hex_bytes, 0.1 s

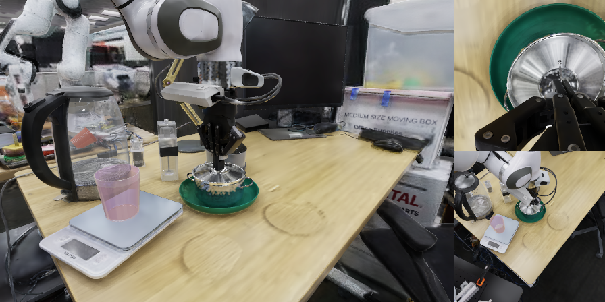R -13 206 514, 1 100 0, -71 0 70, 4. Camera 290, 1 32 95, 100 -3 0

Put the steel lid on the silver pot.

7FC7FB807800800800F85
